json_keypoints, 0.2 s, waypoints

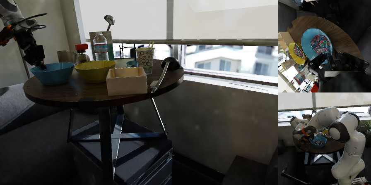R 449 195 57, 7 -42 -90, -14 89 -43, 20. Camera 57 -605 216, 77 53 -37, 55 -83 -5
{"arm": {"points": [440.5, 246.1, 165.2, 451.5, 177.5, 65.4, 445.8, 212.8, 48.4]}}

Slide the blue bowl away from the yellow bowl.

{"arm": {"points": [439.5, 243.9, 160.1, 448.8, 184.5, 55.7, 445.9, 202.8, 47.1]}}
